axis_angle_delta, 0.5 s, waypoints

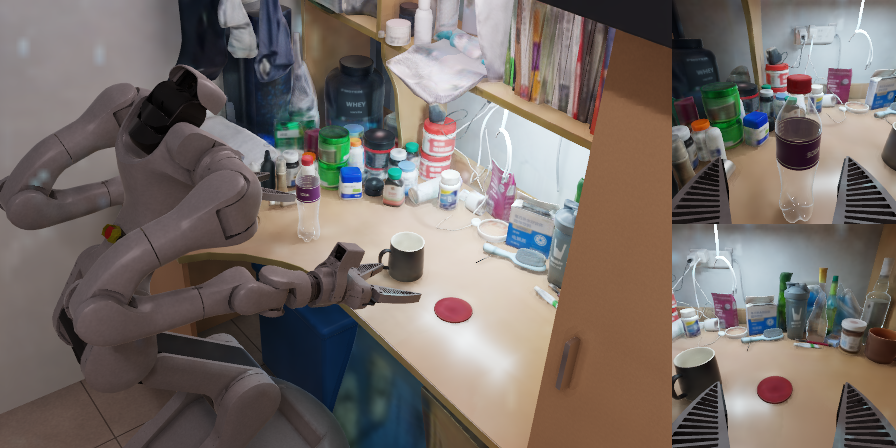R 337 -265 195, 93 -2 -37, -1 -100 2, 119. L 348 244 184, 93 0 -36, -1 -100 -1, 119. Camera -542 -1263 1256, 48 67 -56, 81 -58 0

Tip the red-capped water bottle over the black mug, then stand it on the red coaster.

left position: 1.9 -2.1 -0.8; rotation: -0.22 -0.97 -0.14 2.8
